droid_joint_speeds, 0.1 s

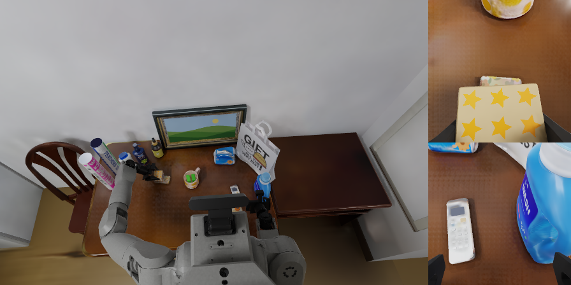R joints 38 -4 -3 137 -6 -47 0, 359 -239 177, 78 1 -63, 0 -100 -2, 89. L joints 35 44 -41 -52 14 -20 84, 608 359 80, -7 -74 -66, -99 10 0, 54. Camera -86 16 1476, 55 -3 -83, -8 -100 -2

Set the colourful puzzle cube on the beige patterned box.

[0.00, 0.00, 0.00, 0.00, 0.00, 0.00, 0.00, 0.01, 0.09, -0.14, -0.04, 0.28, -0.04, -0.19, 0.09, 0.55]
